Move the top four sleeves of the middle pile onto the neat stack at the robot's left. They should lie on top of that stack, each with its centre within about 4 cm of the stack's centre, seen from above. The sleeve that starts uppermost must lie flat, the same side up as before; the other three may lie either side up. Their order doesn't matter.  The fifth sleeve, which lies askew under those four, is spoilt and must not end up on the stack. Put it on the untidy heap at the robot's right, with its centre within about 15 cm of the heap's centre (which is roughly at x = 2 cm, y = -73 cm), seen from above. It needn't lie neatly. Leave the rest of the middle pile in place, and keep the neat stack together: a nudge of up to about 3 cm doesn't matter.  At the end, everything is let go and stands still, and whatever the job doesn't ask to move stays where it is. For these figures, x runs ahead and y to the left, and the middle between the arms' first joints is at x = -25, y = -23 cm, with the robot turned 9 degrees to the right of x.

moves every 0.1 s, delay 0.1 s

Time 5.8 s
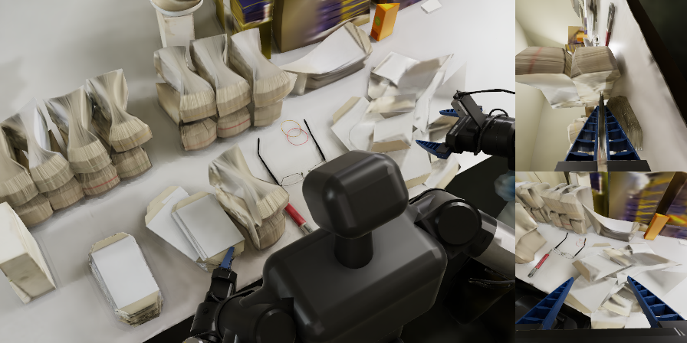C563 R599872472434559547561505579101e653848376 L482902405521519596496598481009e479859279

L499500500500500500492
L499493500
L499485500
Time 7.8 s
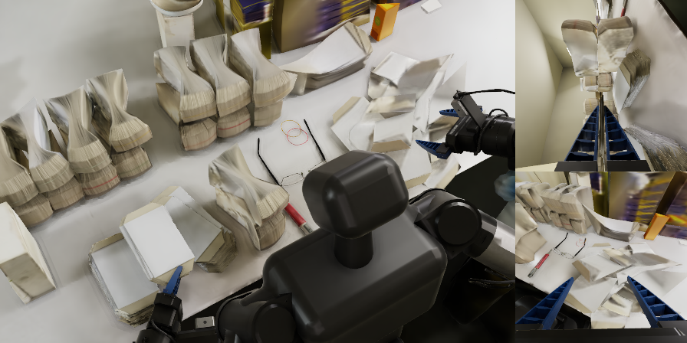C563 R599872472434559547561505579101e653848376 L452888386524509597497600491009e479853277

L470512461502500499492e497517508
L474509463502499498492e498516508
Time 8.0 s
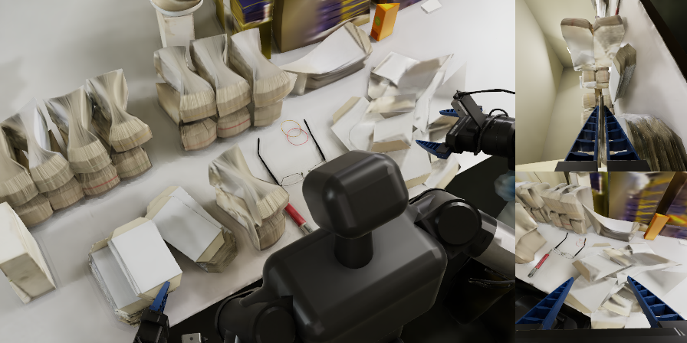C563 R599872472434559547561505579101e653848376 L445891378524508597497600492009e479856278

L481507467502499497492e498513507
L487504475e498510505
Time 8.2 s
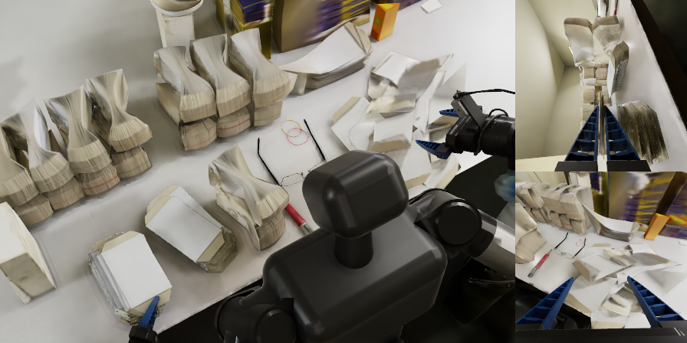C563 R599872472434559547561505579101e653848376 L441893370524507597500600493009e479859280

L492502485501499499492e499506503
L496500494e500503502
